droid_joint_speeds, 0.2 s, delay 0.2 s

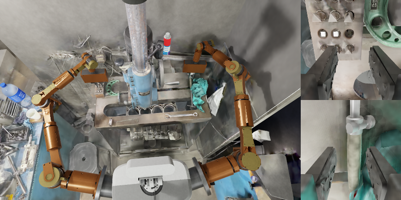R joints 12 68 -38 -36 139 80 24, 673 -364 53, -8 2 -100, -13 -99 -1, 23. L joints -4 59 -19 -70 -94 101 -53, 614 312 115, 0 0 -100, -1 -100 0, 24. Camera -84 -1 1084, 49 -3 -87, -8 -100 -1

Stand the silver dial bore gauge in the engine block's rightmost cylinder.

[-0.06, 0.01, 0.00, -0.02, 0.00, -0.07, 0.01, 0.73, 0.00, 0.00, 0.00, 0.00, 0.00, 0.00, 0.00, 0.71]
